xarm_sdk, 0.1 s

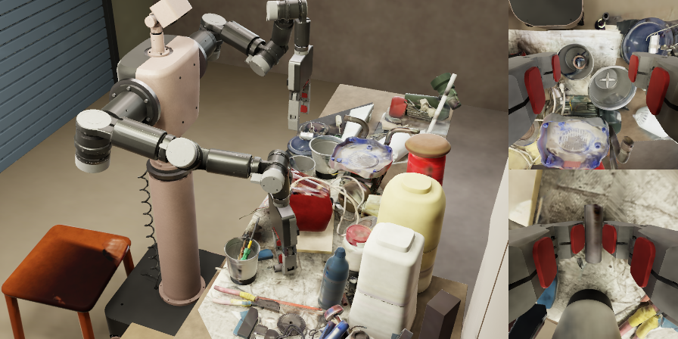R 506 -221 9, 6 6 -100, 56 -83 -1, 24. L 390 278 254, -1 6 -100, 6 100 6, 100. Camera 883 -1532 1310, -29 77 -56, 94 35 0
right.set_servo_cartesian([506.3, -220.9, 8.6, -179.3, -4.9, 34.2])
right.set_gripper_position(194)
left.set_servo_cartesian([389.7, 277.6, 253.7, 176.7, -0.5, 176.6])
left.set_gripper_position(806)

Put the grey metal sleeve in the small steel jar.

right.set_servo_cartesian([506.4, -220.7, 11.6, -179.3, -4.9, 34.4])
right.set_gripper_position(191)
left.set_servo_cartesian([389.8, 277.5, 253.6, 176.7, -0.5, 176.5])
left.set_gripper_position(804)
